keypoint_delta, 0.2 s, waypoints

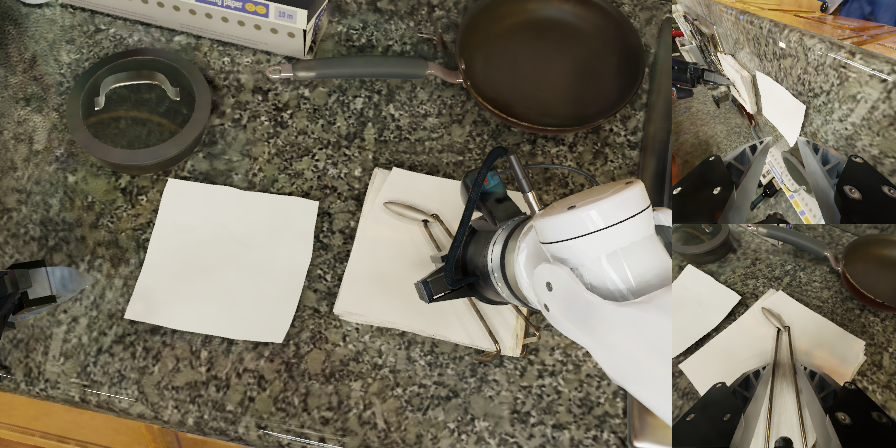R 117 862 469, -23 84 48, 90 0 43, 27. L -236 833 422, 70 54 46, -64 77 7, 30. Camera 920, 0 86 51, 100 0 0

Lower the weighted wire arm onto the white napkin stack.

R500498500504500502495500498 L500500500497503501503496500
